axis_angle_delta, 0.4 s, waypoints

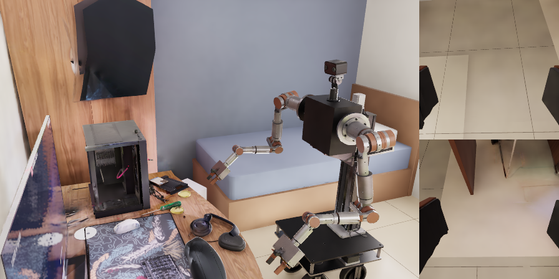R 661 -452 -154, 75 2 -66, 1 -100 -2, 72. L 650 478 -166, 73 4 -69, 1 -100 -5, 72. Base. Camera 1368 1742 988, -29 -89 -34, -95 30 0

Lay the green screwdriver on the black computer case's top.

right position: 0.0 0.0 4.6; rotation: -0.70 -0.18 0.69 0.1
left position: 0.0 0.0 4.7; gripper: 7.1
base: 0.0 0.0 0.0
